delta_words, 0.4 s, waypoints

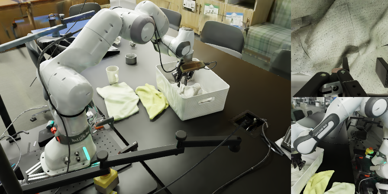R 217 781 1231, 2 100 2, -94 2 -35, 42. Camera 879, 0 58 82, 100 0 0

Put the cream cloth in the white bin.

R left 13 up 106 near 1 tipaway 0 close 1
